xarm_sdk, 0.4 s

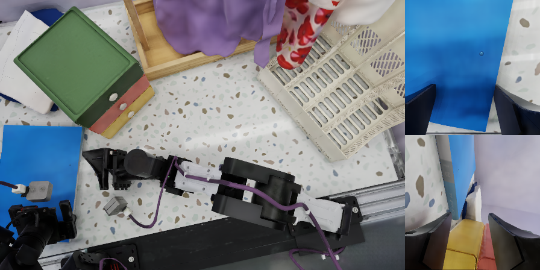R 274 269 58, 16 96 -21, 6 20 98, 53. L 142 393 27, 51 5 -86, -11 -99 -12, 77. Camera 147 -4 758, 18 -3 -98, -21 -98 0
right.set_servo_cartesian([273.7, 269.0, 58.4, 102.2, -1.2, 170.5])
right.set_gripper_position(521)
left.set_servo_cartesian([142.2, 393.4, 26.8, -171.8, -30.1, -10.3])
left.set_gripper_position(750)

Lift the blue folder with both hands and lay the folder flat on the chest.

right.set_servo_cartesian([270.5, 270.5, 59.4, 102.1, -1.4, 170.5])
right.set_gripper_position(524)
left.set_servo_cartesian([139.9, 418.9, 71.0, -169.0, -28.5, -11.1])
left.set_gripper_position(729)
